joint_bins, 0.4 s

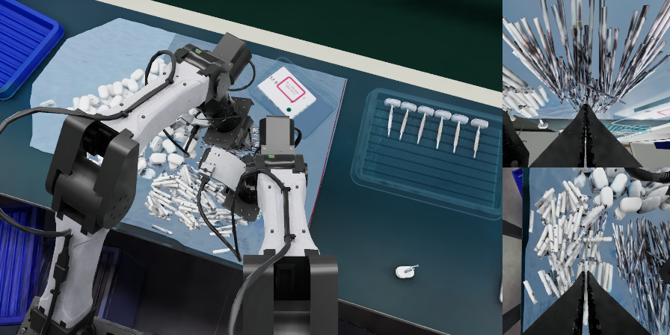R joints 17 106 66 -38 -30 -65, 321 8 46, 1 52 -86, 100 -8 -3, 6. L joints -13 132 106 -60 24 -101, 429 8 37, -5 -40 -91, 100 -7 -2, 2. Camera 75 -115 890, 34 11 -93, 30 -95 0

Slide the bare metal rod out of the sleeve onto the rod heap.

128 128 128 128 128 129 56 128 128 128 128 128 127 35
